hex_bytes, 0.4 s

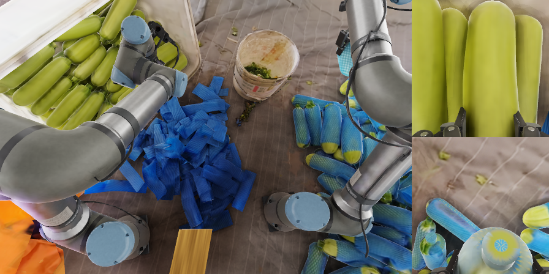R 624 673 629, 10 95 -28, 93 1 37, 65. L -172 760 608, 0 91 41, 80 25 -55, 48. Camera 920, 7 94 33, 100 -7 0

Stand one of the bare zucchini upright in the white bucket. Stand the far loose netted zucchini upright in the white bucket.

95F3654C5845B3B60FB6492588F56F881897831E5A
